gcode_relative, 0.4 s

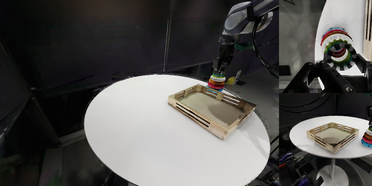R 623 -221 132, -3 0 -100, 7 100 -1, 60. Camera 283 553 379, 77 -41 -49, -49 -87 -4

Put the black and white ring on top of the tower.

G91 G1 X0.8 Y0.1 Z0.1 A0.0 B0.0 C0.0 S19.8
